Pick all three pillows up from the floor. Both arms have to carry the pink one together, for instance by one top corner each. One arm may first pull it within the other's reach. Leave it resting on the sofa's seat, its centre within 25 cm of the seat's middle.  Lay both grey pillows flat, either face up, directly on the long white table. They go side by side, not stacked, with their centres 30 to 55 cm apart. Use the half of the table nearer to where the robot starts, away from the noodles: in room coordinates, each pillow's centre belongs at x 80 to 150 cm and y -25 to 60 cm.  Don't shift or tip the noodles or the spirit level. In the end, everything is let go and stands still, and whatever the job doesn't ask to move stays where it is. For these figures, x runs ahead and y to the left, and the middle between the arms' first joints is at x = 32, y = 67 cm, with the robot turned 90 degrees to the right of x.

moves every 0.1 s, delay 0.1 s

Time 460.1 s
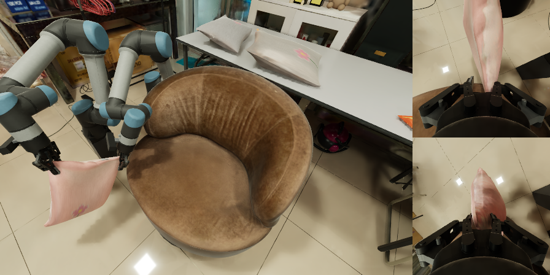C548 R364659346519596479468527591040 L408685370460588476453503588041

R533437505499491501490 L524439517498491501490
R534438505498492501490 L526440516498492501490
R535438505497491501490 L526439516497492502490
R537440506497492501490 L528441516498492501490
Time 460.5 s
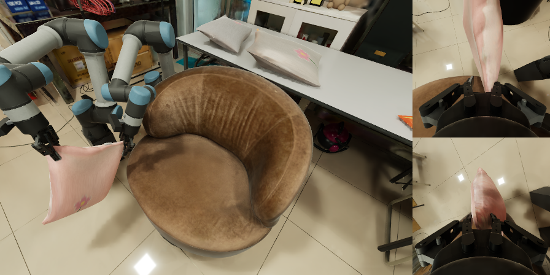C548 R377634348520596479457528586040 L418662376462587469443504582040

R538440506497491501490 L529441516497491501490
R540442506497492500490 L532442516497491500490
R541443506497491500490 L532443516496491500490
R544446507497491499490 L536446516496491499490
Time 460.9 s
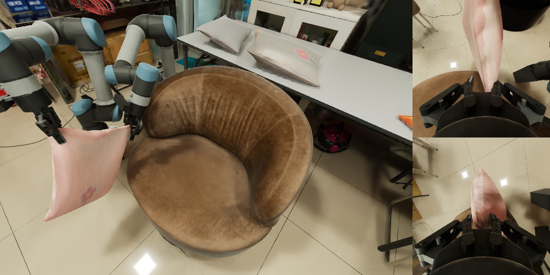C548 R392613350522595477448531580040 L429642382465586462434507575040

R546448507497491499490 L538447517496490499490
R551453509497490498490 L543451519497490498490
R555456510497490498490 L546455520497490498490
R560466512497489496490 L551463522497489496490
